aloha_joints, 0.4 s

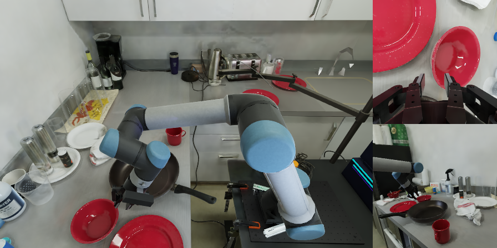R joints -184 -60 72 48 83 78, 644 116 111, 51 9 -86, 85 14 52, 32. Camera 408 510 801, 2 -78 -62, -100 -2 0
[-3.218, -1.048, 1.254, 0.837, 1.445, 1.363, 0.38]

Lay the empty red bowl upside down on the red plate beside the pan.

[-3.204, -1.041, 1.240, 0.847, 1.448, 1.353, 0.38]
